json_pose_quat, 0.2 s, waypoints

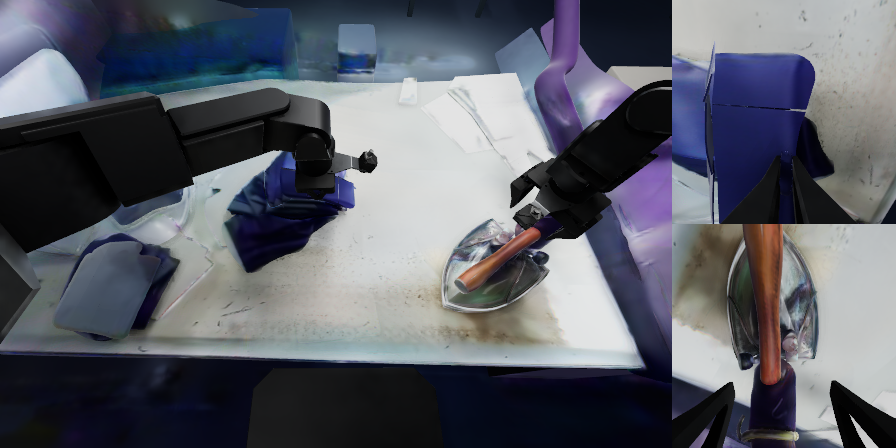R 485 -317 191, 1 0 -100, 84 55 1, 74. L 565 62 156, 3 0 -100, -100 -3 -3, 8. Base. Camera 218 25 636, 50 0 -87, 0 -100 0
{"right": {"position": [0.485, -0.317, 0.191], "rotation": [0.004, 0.476, 0.879, 0.004], "gripper": 0.074}, "left": {"position": [0.565, 0.062, 0.156], "rotation": [0.009, -0.718, 0.696, -0.009], "gripper": 0.008}, "base": [0.000, 0.000, 0.000]}

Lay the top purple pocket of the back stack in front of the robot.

{"right": {"position": [0.485, -0.317, 0.190], "rotation": [0.003, 0.476, 0.879, 0.004], "gripper": 0.075}, "left": {"position": [0.539, 0.053, 0.143], "rotation": [0.004, -0.720, 0.694, -0.014], "gripper": 0.000}}
